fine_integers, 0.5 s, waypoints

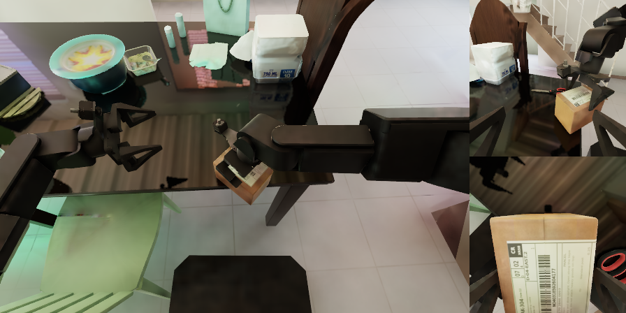R 470 7 88, 12 14 -98, 75 -67 0, 99. L 502 211 197, 32 -95 -3, -95 -32 1, 99. Base. Camera 217 26 577, 50 0 -87, 0 -100 0
47001,675,8769,-27853,-12453,-2643,9891,50240,21103,19705,14709,-10516,14182,9938,0,0,0

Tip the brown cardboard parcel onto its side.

47018,644,7757,-27905,-12527,-2585,9891,50258,21115,19707,14708,-10518,14187,9938,-14,-7,-6
